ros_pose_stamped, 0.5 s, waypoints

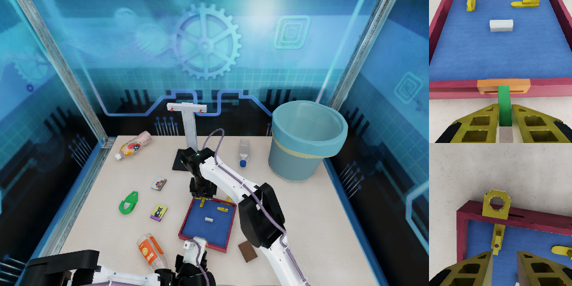R 366 -2 71, 4 2 -100, -7 -100 -3, 19. L 180 6 37, 80 -20 -57, -25 -97 -1, 10. Camera -42 -63 807, 69 3 -72, 2 -100 -1
right_pose: {position: {x: 0.3663, y: -0.0015, z: 0.0712}, orientation: {x: -0.999, y: 0.036, z: -0.018, w: 0.012}}
right_gripper: {position: 0.0185}
left_pose: {position: {x: 0.1798, y: 0.0062, z: 0.0374}, orientation: {x: 0.878, y: -0.116, z: 0.460, w: 0.055}}
left_gripper: {position: 0.0098}

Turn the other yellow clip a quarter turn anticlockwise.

right_pose: {position: {x: 0.3612, y: 0.0061, z: 0.0637}, orientation: {x: -0.992, y: 0.126, z: -0.002, w: -0.002}}
right_gripper: {position: 0.0196}
left_pose: {position: {x: 0.1801, y: 0.0059, z: 0.0374}, orientation: {x: 0.878, y: -0.116, z: 0.461, w: 0.055}}
left_gripper: {position: 0.0000}
